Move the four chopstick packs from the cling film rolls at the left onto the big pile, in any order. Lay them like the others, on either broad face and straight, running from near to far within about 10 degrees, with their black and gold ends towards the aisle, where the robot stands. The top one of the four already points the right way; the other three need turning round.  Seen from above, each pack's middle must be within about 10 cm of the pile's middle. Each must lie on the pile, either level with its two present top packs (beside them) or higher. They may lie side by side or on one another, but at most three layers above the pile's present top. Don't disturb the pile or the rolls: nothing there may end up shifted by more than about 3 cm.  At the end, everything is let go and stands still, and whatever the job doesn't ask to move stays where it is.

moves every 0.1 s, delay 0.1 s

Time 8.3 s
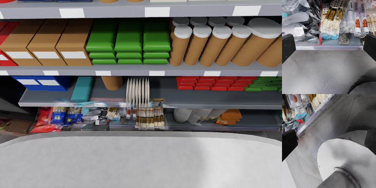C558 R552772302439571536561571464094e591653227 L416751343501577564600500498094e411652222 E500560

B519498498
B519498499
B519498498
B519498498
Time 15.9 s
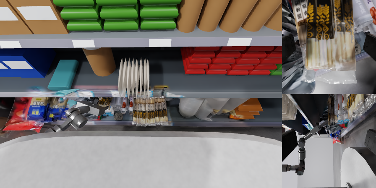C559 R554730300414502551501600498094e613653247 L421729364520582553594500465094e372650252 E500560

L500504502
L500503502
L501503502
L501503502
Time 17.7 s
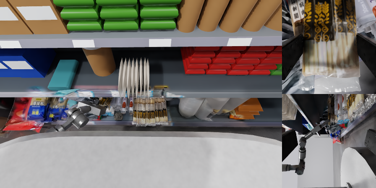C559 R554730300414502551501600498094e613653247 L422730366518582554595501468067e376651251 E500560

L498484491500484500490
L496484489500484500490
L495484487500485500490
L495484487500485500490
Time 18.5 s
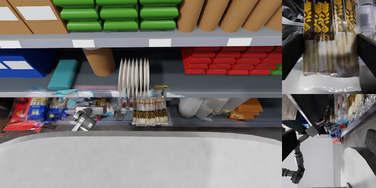C558 R546729302414502552501600498094e603652249 L411721362501583556600501497067e384655243 E500560

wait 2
L513504495499501500490e504501499
L545511484499503500490e516502497
L580514473499506500490e530503494
L598509467500508499490e537503493
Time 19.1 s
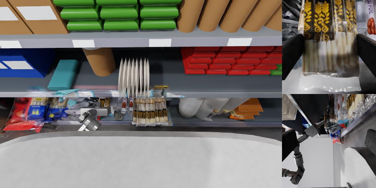C558 R546729302414502552501600498094e603652249 L428724356502583556600501494067e389655243 E500560

L592501469501508499490e535501494
L563496479501506500490e525500496
L526497492e511500498
L504500499
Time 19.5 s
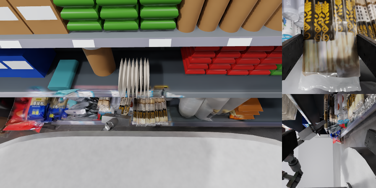C558 R546729302414502552501600498094e603652249 L456724346509583556599500485067e399656240 E500560

hold
hold
hold
L504502500e501500501
L513509500499499499490e505500507
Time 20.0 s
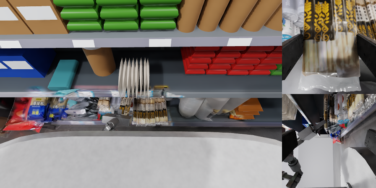C558 R546729302414502552501600498094e603652249 L455724346508583556599500486067e401655241 E500560

L525516500499498498490e510499514
L535521499498498498490e515498521
L540524499498498499490e519496527
L541525501499497499490e522495531
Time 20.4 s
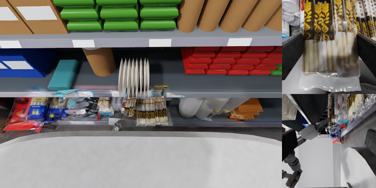C558 R546729302414502552501600498094e603652249 L468733345507584553599498490067e406654249 E500560

L537524502500497500490e523493532
L531522504501497501490e523491532
L525519507502497501490e523490531
L518515508502498502490e521489528
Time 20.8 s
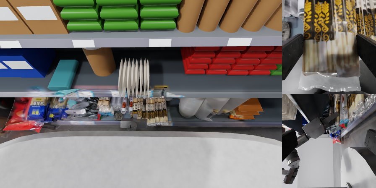C558 R546729302414502552501600498094e603652249 L481744345504584554600498495067e415651260 E500560

L511511508502498502490e517490523
L507507509502498501490e513492517
L503504507e508495510
L501501503e503498504
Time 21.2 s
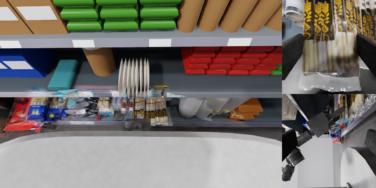C558 R546729302414502552501600498094e603652249 L484747348501583556600500498067e421648268 E500560

hold
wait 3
L500503500
L500505501
L500505501e509500494
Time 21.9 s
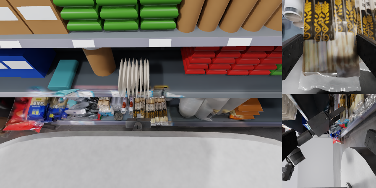C558 R546729302414502552501600498094e603652249 L484748348501583556600500498067e422648268 E500560

L500504501e510500492
L501504500
L501504500
L501504500
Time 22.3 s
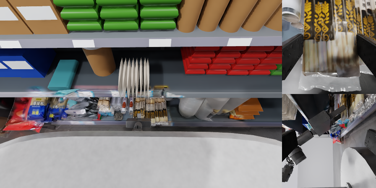C558 R546729302414502552501600498094e603652249 L485750348502583556600500497067e424647267 E500560

L500504501
L500503501
L500503501
L500504501
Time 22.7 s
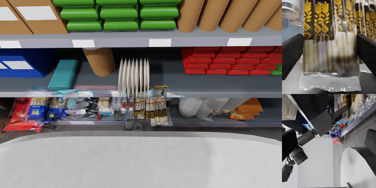C558 R546729302414502552501600498094e603652249 L485751348502583556600500497067e425647268 E500560

L500504501e506498499
L501504501e506498499
L501504500
L500502501
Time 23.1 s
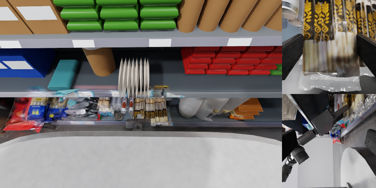C558 R546729302414502552501600498094e603652249 L484753349501583556600500498067e426646268 E500560

hold
hold
hold
hold
L500500500501500501515
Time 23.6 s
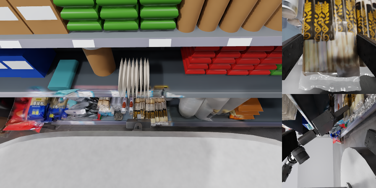C558 R546729302414502552501600498094e603652249 L484753349501582557600500498067e427646268 E500560

L500500500501500501515
L500501500500500500507
hold
hold
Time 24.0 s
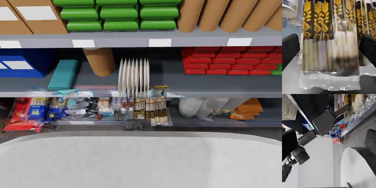C558 R546729302414502552501600498094e603652249 L485753349501582557600500498082e426647266 E500560

hold
L500485496
L500470492
L492462483500499500512
L483460474499499500512
L475460476
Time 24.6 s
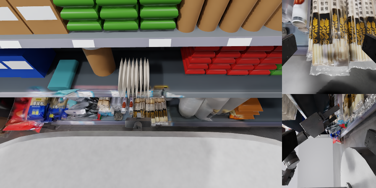C558 R546729302414502552501600498094e603652249 L482736344501582558600500498094e419651257 E500560

L470459483
L482477491
L495496496
hold
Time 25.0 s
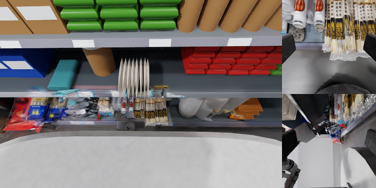C558 R546729302414502552501600498094e603652249 L474726341501582557600501498094e410654249 E500560

hold
hold
L487506505499501500500e491502501
L451519518497501501500e469503506
L408526536495500502500e445503512
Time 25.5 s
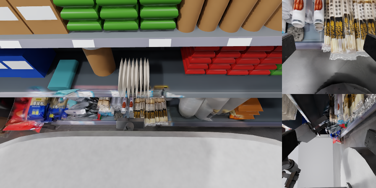C558 R546729302414502552501600498094e603652249 L467730342502584555600500496094e403654251 E500560

L380517552497499501500e429499516
L375497562502499499500e426494516
L390481559505499499500e436490513
L428479540505499499500e459492509
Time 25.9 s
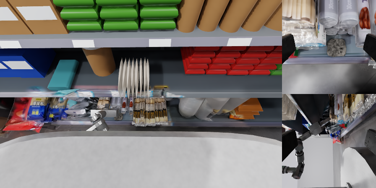C558 R546729302414502552501600498094e603652249 L417730367500583555600501498094e380653256 E500560

L471490516e483496503
L495498503
hold
hold
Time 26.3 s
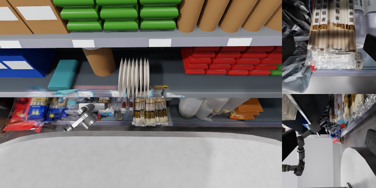C558 R546729302414502552501600498094e603652249 L411727372501582558600500498094e372652258 E500560

hold
L501504502
L501508504
L501508504500501500500
L501507504
L501506503
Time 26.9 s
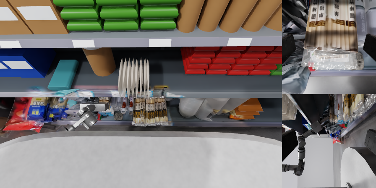C558 R546729302414502552501600498094e603652249 L412731373502582557600500497094e373652259 E500560

L501505503
L501504503500501500500
L500504503
L500504502
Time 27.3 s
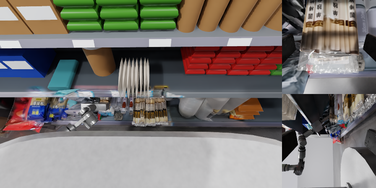C558 R546729302414502552501600498094e603652249 L412732374502582557600500496094e374652260 E500560

L500504502
L500504502
L500504502
L500503502
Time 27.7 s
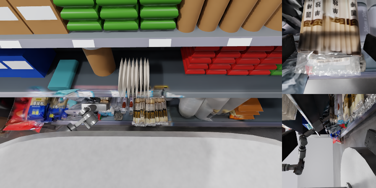C558 R546729302414502552501600498094e603652249 L413734374502582557600500495094e374651261 E500560

L500503502
L500503502
L500503502
L500503502
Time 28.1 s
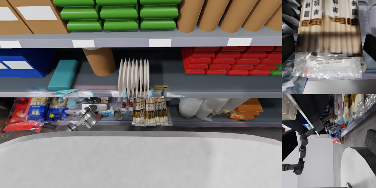C558 R546729302414502552501600498094e603652249 L413735375502582557600500495094e375651262 E500560

L500504502
L500504502
L500503502
hold
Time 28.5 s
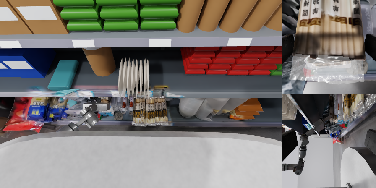C558 R546729302414502552501600498094e603652249 L413737376502582557600500495094e375651262 E500560

hold
hold
hold
L500500500500501500460
L500500500500501500460
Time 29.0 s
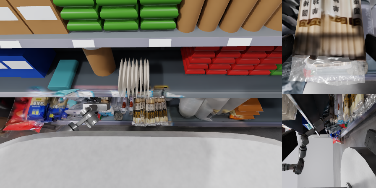C558 R546729302414502552501600498094e603652249 L413737376503582557600500495075e376651263 E500560

L501500500500500500472
L500500500500500500480
L500500500500500500480
L500501500500500500480
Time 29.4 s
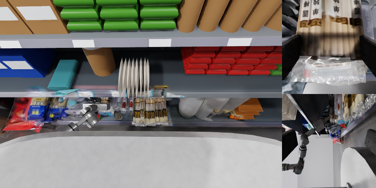C558 R546729302414502552501600498094e603652249 L413737376503582557600500495068e375651261 E500560

L499485492
L498468485500499500490
L498463477
L497463472500498500490
L498480482
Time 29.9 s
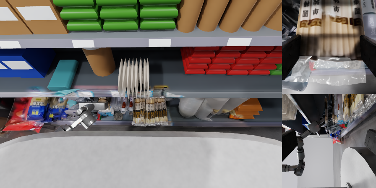C558 R546729302414502552501600498094e603652249 L412721368502582558600500498068e371652256 E500560

L500496495
L500502499
hold
hold
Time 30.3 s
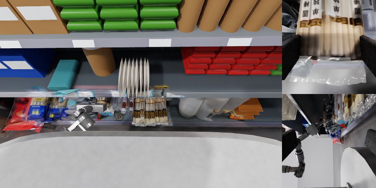C558 R546729302414502552501600498094e603652249 L411721366501582557600500498068e370652253 E500560

R499500500500499500500e500500500
R495500499501496499500e499500501
R490499499503492498500e498500501
R486498499504487496500e498501502
R482498498505483495500e499500501
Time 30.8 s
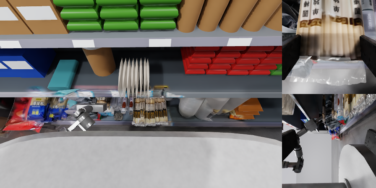C558 R543729302409503542504600502094e603652250 L411721366501582557600500498068e370652253 E500560

R479499494506480493500e499499505
R477500493507478491500e498500504
R478501493509476490500e496500505
R478503490510474488500e496501507
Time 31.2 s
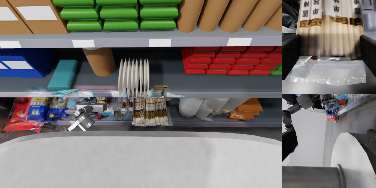C558 R533729298401512512514598514094e601653251 L411721366501582557600500498068e370652253 E500560

R479503492511473486500e496501505
R480505491513473484500e496501505
R482505493515473483500e496501505
R484505495516474482500e496500506
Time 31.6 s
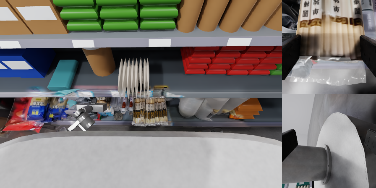C558 R525730295409536478525589539094e600653253 L411721366501582557600500498068e370652253 E500560

R485504499518476482500e496500507
R486502503520477483500e497500506
R485498506521479484500e497500507
R484494509523481485500e497500507
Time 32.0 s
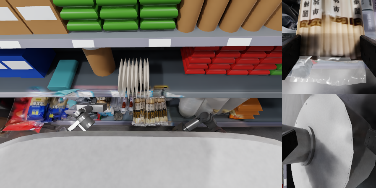C558 R519731296433565465528566570094e599653256 L411721366501582557600500498068e370652253 E500560

R482491510524483487500e498500506
R480487511523485490500e498500507
R478483510522486492500e498499507
R477480509522488494500e498499506
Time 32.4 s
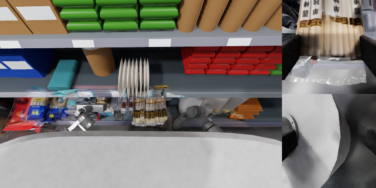C558 R511726301453585477518535592094e598652258 L411721366501582557600500498068e370652253 E500560

R477478506520490497500e499500505
R479478503517491498500e500500505
R481480501515493499500e499499505
R483483501512494500500e500500503
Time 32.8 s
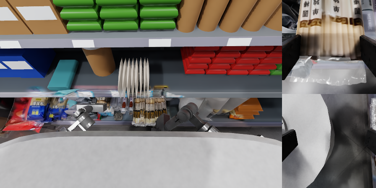C558 R503717303459591495507509599094e597652260 L411721366501582557600500498068e370652253 E500560

R488487499509496500500e499500502
R493492499505498500500e500500501
R497498499e500500501
hold
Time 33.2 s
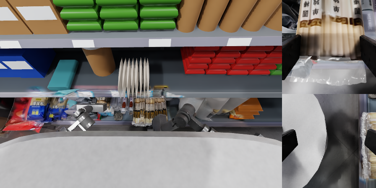C558 R499713303459591501503500600094e597652261 L411721366501582557600500498068e370652253 E500560

hold
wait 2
L501500499499501500490e499500501
L506501497499504501490e498500501
L513503494499509501490e496499501
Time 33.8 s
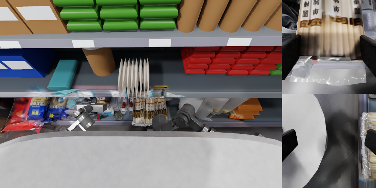C558 R499714303459591501503500600094e597652261 L412721366502583556600501496068e370652254 E500560

L519504490497513501490e494499502
L523504487496516502490e492498504
L527505483497519502490e490497504
L530505479497522501490e489497503
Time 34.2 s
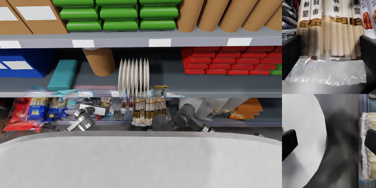C558 R499714303459591501503500600094e597652261 L422722360513585552596503472068e367651255 E500560

L532505475496525501490e489496504
L534505471497527501490e488496506
L535504468498528501490e487495506
L534503464498528500490e487495506
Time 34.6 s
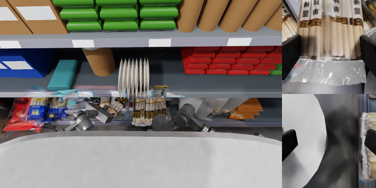C558 R499714303459591501503500600094e597652261 L436724348529587539577503437068e362649257 E500560

L533501461498528499490e487495506
L530500458499528499490e487495505
L528499457499527498490e487495505
L525498456499526497490e488495505
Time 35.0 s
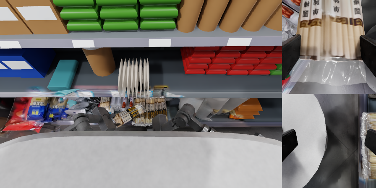C558 R499714303459591501503500600094e597652261 L449724331544587523545501410068e357647259 E500560

L522497458500524496490e488495504
L518496460500522496490e489495504
L515496463500520496490e491496504
L512495468500516496490e492496503
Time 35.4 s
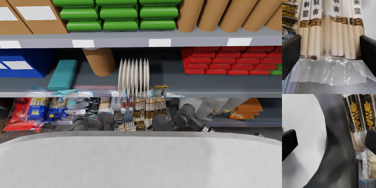C558 R499714303459591501503500600094e597652261 L457723314554584506512500401068e353645261 E500560

L509496474500513497490e494497502
L506497481500510498490e496498502
L504498489500505499490e497499501
L501499495e498499500
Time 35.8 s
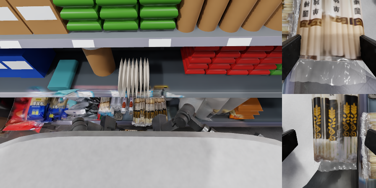C558 R499714303459591501503500600094e597652261 L460721306557582499498500400068e351644262 E500560

hold
hold
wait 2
R499503500
R498506500
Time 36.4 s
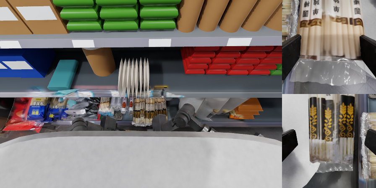C558 R499714303459591501503500600094e597652261 L460721305557582499498500400068e351644262 E500560

R497507500
R498507500
R498506500
R499505500
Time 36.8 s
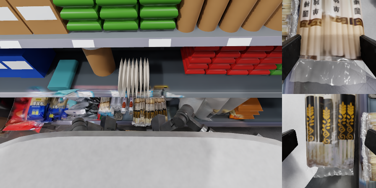C558 R498716304459591501503500600094e596652261 L460721305557582499498500400068e351644262 E500560

R498504500
R499504499
R499504499
R499504500
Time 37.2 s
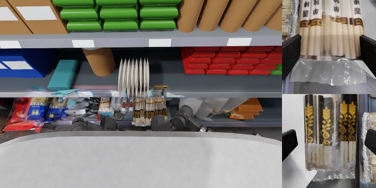C558 R498718304459591501503500600094e596652261 L460721305557582499498500400068e351644262 E500560

R498504500
R498504500
R499504500
R499504500
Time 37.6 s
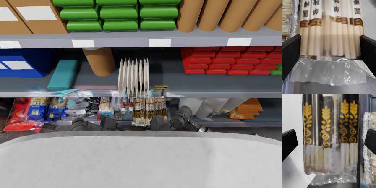C558 R497719304459591501503500600094e595652261 L460721305557582499498500400068e351644262 E500560

R499504499
R499504499
R499504500
R499504500
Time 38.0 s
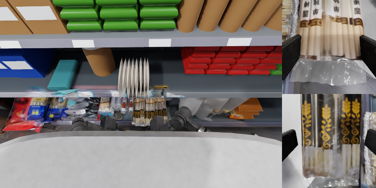C558 R496721304459591501503500600094e595652261 L460721305557582499498500400068e351644262 E500560

R499502500500499500460
R500501500500499500460
R500500500500500500471
R500500500500500500479
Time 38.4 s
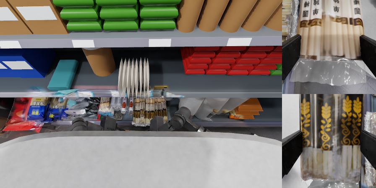C558 R496722304459591501502500600068e595652261 L460721305557582499498500400068e351644262 E500560

R500500499500500500479
R500500500500500500479
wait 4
L500501500500500500527
L500501500500500500527
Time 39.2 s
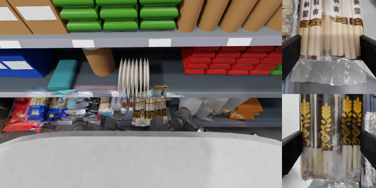C558 R496722304459591501502500600068e595652261 L460721305557582499498500400078e351644262 E500560

L500500500500500500515
hold
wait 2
L485483500
L470465500
